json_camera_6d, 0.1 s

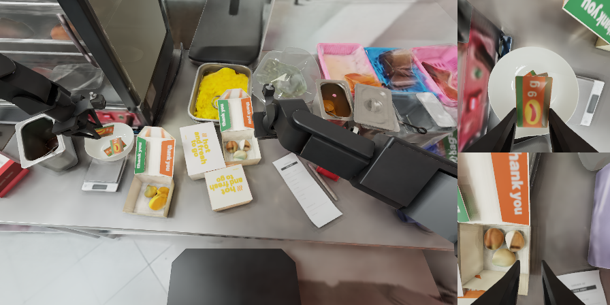R 100 -60 609, -16 17 97, 98 -8 18, 24. L -376 -61 580, 26 41 87, 16 87 -46, 35. Base. Camera 595, 0 -49 -87
{"right": {"position": [0.100, -0.060, 0.609], "rotation": [-0.106, -0.983, 0.149, 0.981, -0.079, 0.177], "gripper": 0.024}, "left": {"position": [-0.376, -0.061, 0.580], "rotation": [0.953, -0.262, -0.155, 0.165, 0.872, -0.461], "gripper": 0.035}, "base": [0.000, 0.000, 0.000]}

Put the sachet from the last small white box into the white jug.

{"right": {"position": [0.104, -0.056, 0.616], "rotation": [-0.100, -0.982, 0.160, 0.984, -0.073, 0.164], "gripper": 0.024}, "left": {"position": [-0.380, -0.058, 0.588], "rotation": [0.950, -0.269, -0.161, 0.168, 0.870, -0.464], "gripper": 0.030}, "base": [0.000, 0.000, 0.001]}
